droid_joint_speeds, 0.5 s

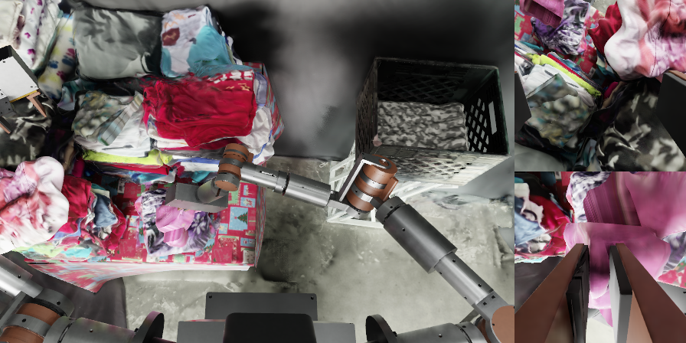R joints -18 111 25 -50 62 69 76, 343 230 240, 5 51 -86, 0 -86 -51, 10. L joints -61 41 51 -68 -136 113 128, 451 533 551, -22 -13 -97, -50 87 0, 71. Camera 54 13 1268, 36 1 -93, 1 -100 0

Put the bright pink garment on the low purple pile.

[-0.18, -0.02, -0.12, 0.04, -0.06, -0.15, -0.06, 1.00, 0.00, 0.00, 0.00, 0.00, 0.00, 0.00, 0.00, 0.00]
